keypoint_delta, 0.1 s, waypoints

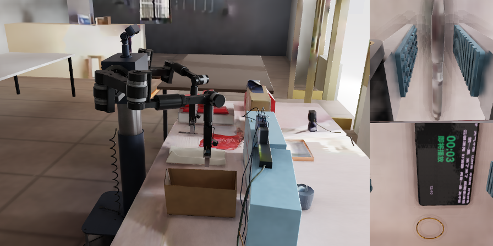R 113 771 1529, 0 100 0, -10 0 -99, 81. L 50 828 2117, -4 100 2, -21 1 -98, 29. Camera 852, 0 34 94, 100 0 0

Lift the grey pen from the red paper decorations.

R501502496501500504499501495 L500502500498501496501501504
